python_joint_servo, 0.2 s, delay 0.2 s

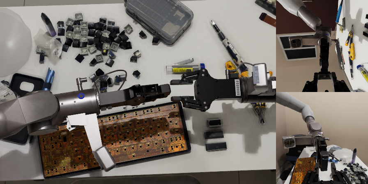R joints 66 59 -114 -82 83 -52 61, 346 -104 170, 0 100 9, 100 0 4, 27. L joints -67 45 110 -101 36 -12 28, 345 -74 173, 15 -99 -7, 0 7 -100, 31. Camera 100 -12 1084, 26 -1 -97, -4 -100 0
right.servo_j([1.149, 1.025, -1.988, -1.437, 1.450, -0.906, 1.058])
right.gripper.move(0.027)
left.servo_j([-1.174, 0.779, 1.923, -1.758, 0.624, -0.206, 0.493])
left.gripper.move(0.031)

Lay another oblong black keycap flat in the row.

right.servo_j([1.107, 1.021, -1.920, -1.455, 1.396, -0.874, 1.022])
left.gripper.move(0.025)
